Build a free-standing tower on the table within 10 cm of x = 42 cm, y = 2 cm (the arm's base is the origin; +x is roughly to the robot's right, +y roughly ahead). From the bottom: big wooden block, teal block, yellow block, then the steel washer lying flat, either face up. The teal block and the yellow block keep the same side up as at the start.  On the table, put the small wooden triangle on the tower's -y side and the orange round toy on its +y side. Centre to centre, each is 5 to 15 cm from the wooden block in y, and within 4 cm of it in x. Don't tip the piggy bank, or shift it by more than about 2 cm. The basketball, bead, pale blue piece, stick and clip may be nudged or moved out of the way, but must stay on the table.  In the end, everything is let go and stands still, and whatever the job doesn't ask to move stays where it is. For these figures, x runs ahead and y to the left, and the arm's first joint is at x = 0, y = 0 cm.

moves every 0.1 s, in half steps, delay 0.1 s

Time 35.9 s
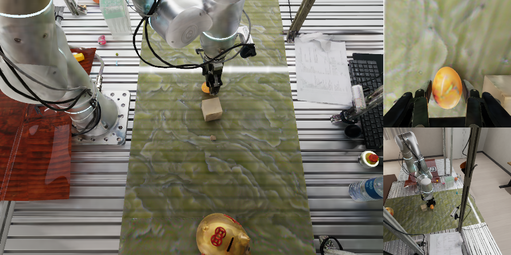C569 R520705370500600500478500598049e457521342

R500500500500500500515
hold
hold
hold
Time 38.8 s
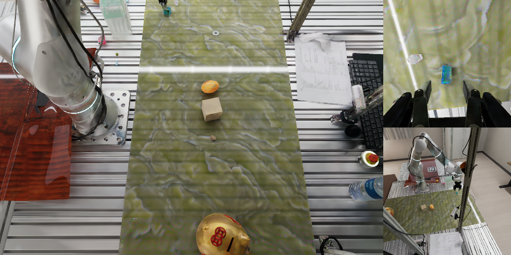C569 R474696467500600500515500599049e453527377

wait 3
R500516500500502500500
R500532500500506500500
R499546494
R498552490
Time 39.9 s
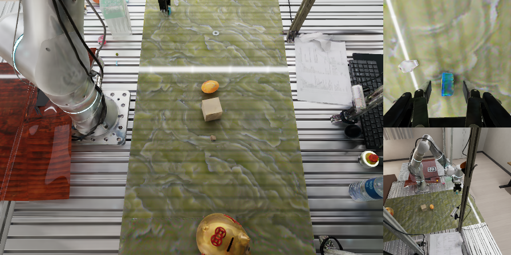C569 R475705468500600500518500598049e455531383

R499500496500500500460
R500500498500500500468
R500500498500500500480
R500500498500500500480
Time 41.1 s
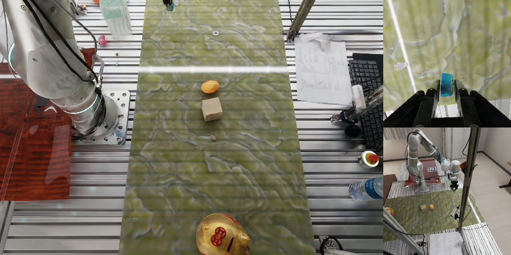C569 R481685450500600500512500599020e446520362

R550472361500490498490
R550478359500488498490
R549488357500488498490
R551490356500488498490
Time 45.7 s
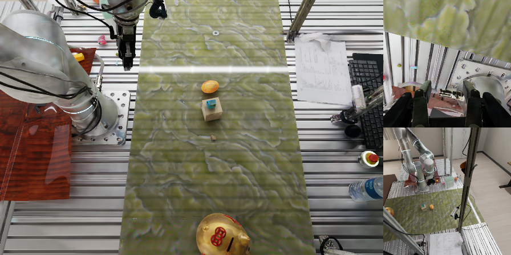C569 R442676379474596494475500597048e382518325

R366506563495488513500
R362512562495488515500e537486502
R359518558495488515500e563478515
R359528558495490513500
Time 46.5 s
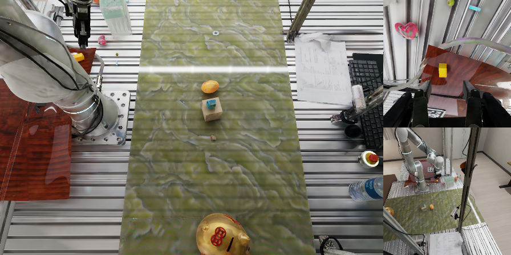C569 R397686406463592490472499596048e416512334

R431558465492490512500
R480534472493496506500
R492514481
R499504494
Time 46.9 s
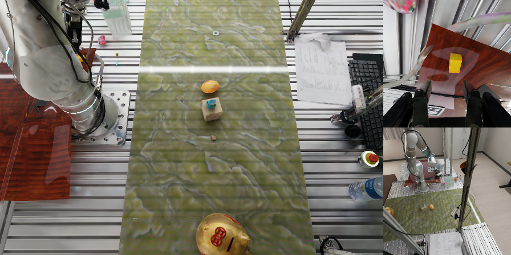C569 R385694404458590486468500595048e441516351

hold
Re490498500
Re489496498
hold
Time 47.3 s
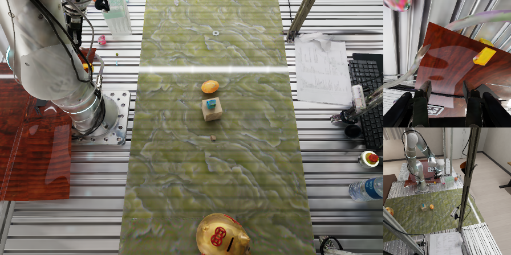C569 R385694404458590485467500594048e441516352

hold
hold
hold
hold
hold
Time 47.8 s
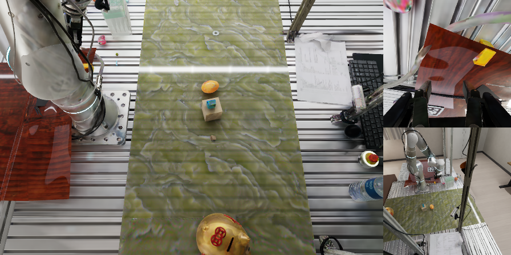C569 R385694404458590485467500594048e440516352

hold
R506498491
R515498483498502502500
R528496469497512513500
R538496459492520522500
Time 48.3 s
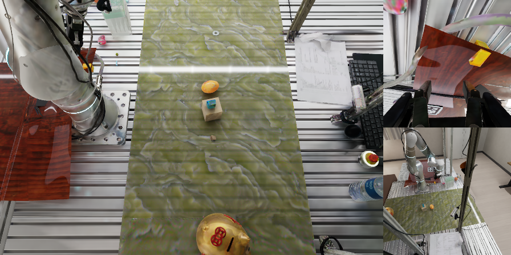C569 R387694401456589485467500595048e440515350

R546502458491528524500
R543508462493526524500
R531526473495518515500e555520519
R517544482495512507500e563528548
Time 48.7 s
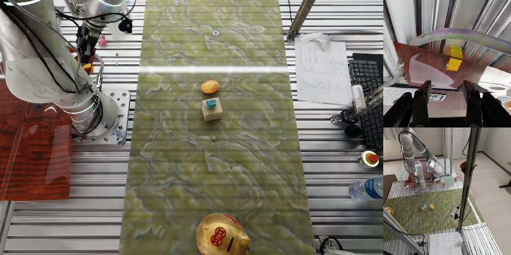C569 R394695394442580489480499598048e446517346

R503546485
R495540485
R493526487
R494516489
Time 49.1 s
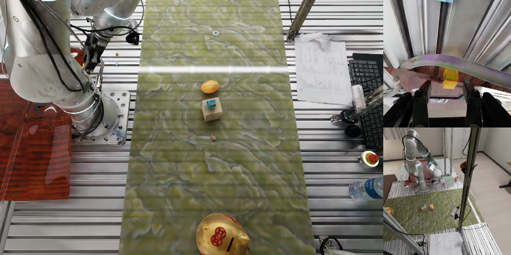C569 R396702393440579490483500599048e456522354

R496506493500500502460
R497500497500498500460e490496508
R497498497498500500460e485494507
R502500500500500500468
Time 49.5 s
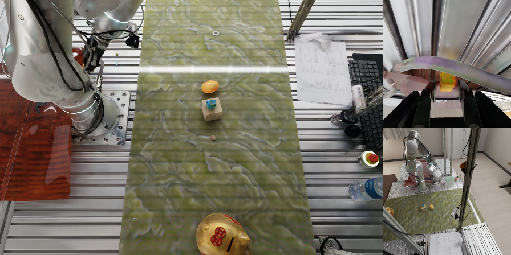C569 R395703392439579489483500599026e458523356

R503502503502500500481
R502502502500500500481
R502500502500500500481
R502484502
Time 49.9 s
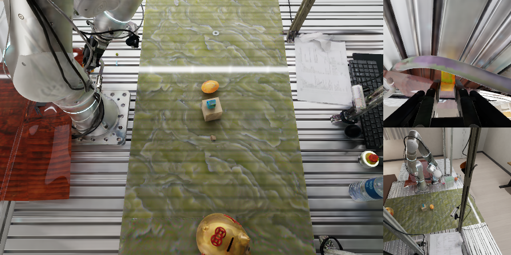C569 R395703392439579489482500598020e455522356

R502468502
R520428500
R536398498
R587398498506502491490
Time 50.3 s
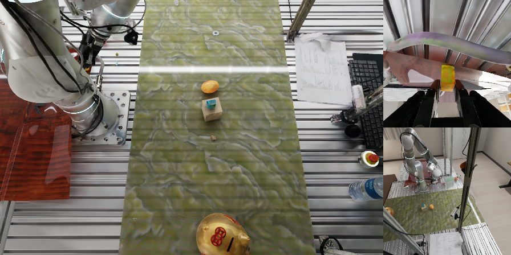C569 R395693388436576486481502598020e444517346

R621406491506502491490
R643428480502506491490
R652446474503508493490
R648462465503508495490
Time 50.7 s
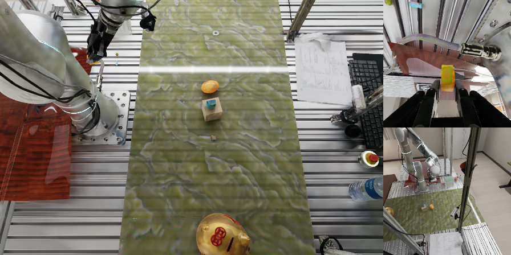C569 R415677382439578486478501598020e415512333

R645470459502508498490
R642480458500506500490
R642488456
R640494454
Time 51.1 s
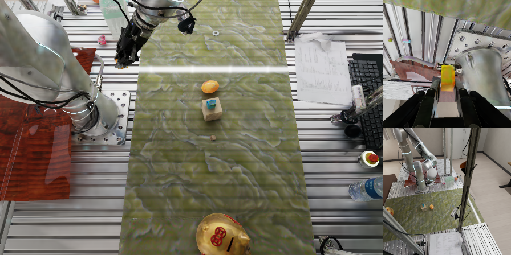C569 R442671372441579486479501598020e422512334

R640498454
R641502454502504502490
R643504453
R645506451
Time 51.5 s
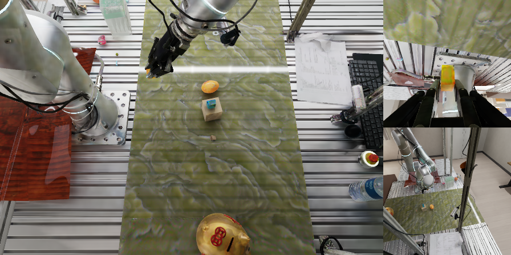C569 R469670362440579486478501598020e439515333

R645508451
R645514451500502500490
R647516449
R636526455
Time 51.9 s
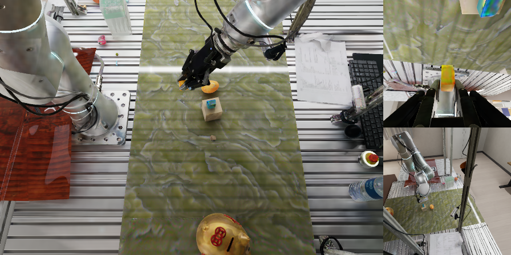C569 R495672351440578486478501598020e457522332

R626532459
R581538475e563540509
R543542489e541528510
R512530498
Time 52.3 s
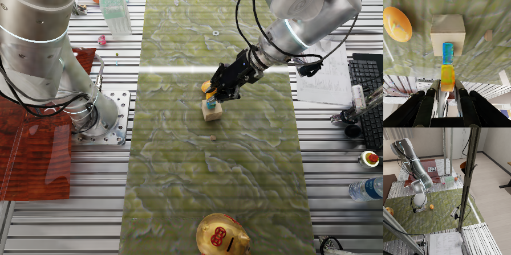C569 R515677344440579487479500598020e472531332

R502520500
R500510498
R500506498
hold
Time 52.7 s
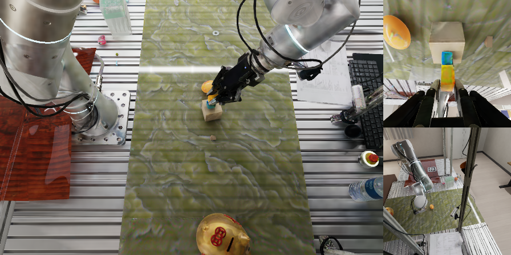C569 R516680344440579487479500598020e474532332

hold
R498504500
R498506500
R498506500500500500520
R498504500500500500520
R498502500500500500520
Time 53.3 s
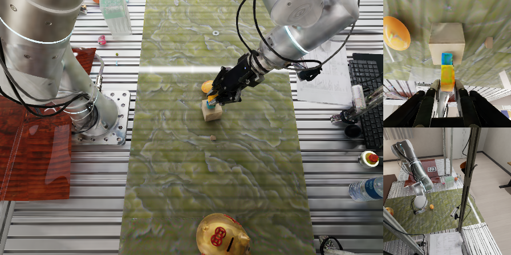C569 R516681344440579487479500598023e475533332

R500500500500500500513
hold
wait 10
R500484500
R500470500
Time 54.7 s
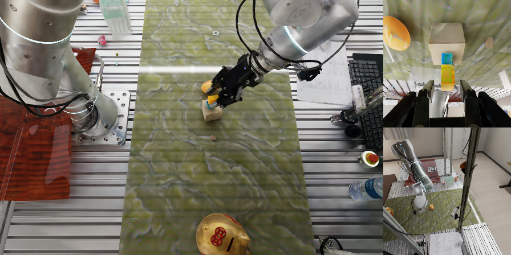C569 R516681344440579487479500598039e474532332

R503446505
R504428511
R501440553504492489500
R496458589505486483500
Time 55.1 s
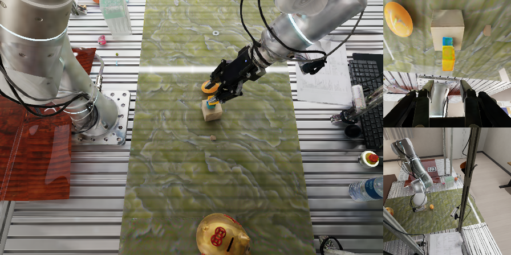C569 R515671345440579487479501598039e470529333

R476476626506462482500
R467490642508442482500
R465496653508428488500
R466498650505420495500
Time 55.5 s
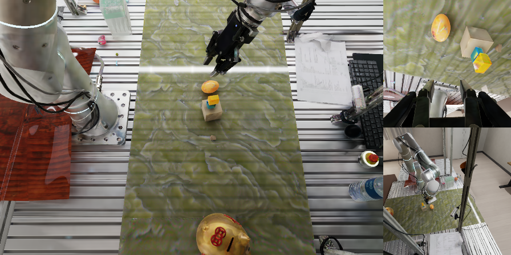C569 R514667367456586476454501589039e461524339

R483504653498418502500
R494508655491420508500
R513516659486420511500
R527516658484422512500
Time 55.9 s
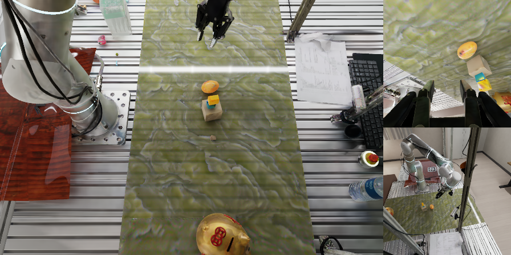C569 R514667392475584452413502550039e467528353

R535526658482426510500
R541534655479428507500
R537558644484446503500e511598651
R532578630488464501500
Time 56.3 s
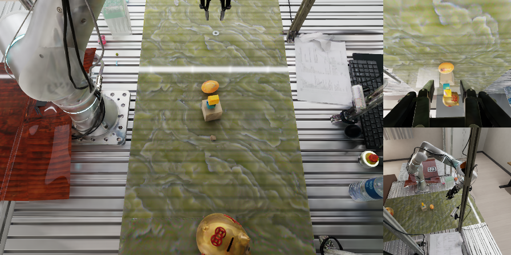C569 R522671420501575434400500500039e476544380

R533594587491484498500
R523608559
R516586525
R510560508
